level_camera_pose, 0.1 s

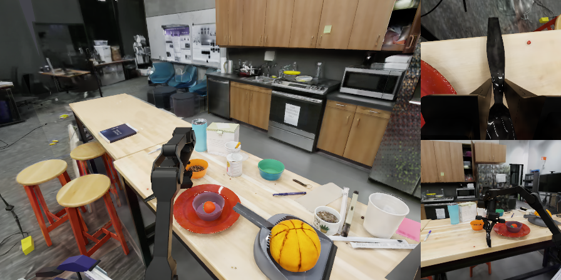R -185 564 738, -42 91 -3, -49 -20 85, 13. Camera 613, -2 44 90, 100 4 0
R454641434458591497451480585013

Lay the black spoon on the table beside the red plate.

R454645434458590490444482581000
